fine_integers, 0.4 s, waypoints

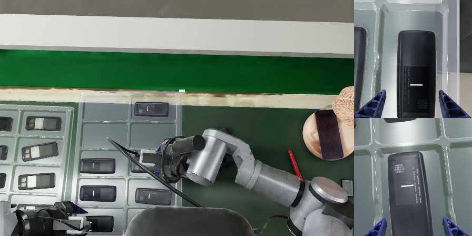R 272 54 45, 2 53 -85, 100 -3 0, 57. L 93 254 42, 2 -53 -84, -100 -4 0, 57. Camera 154 -9 1125, 23 1 -97, 2 -100 0
27215,5381,4508,-19340,-18778,-5641,5689,9258,25428,4154,19424,-18705,5686,5693

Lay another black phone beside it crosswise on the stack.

26994,6859,4066,-18683,-19274,-5363,5658,9284,25433,4134,19423,-18696,5685,5695
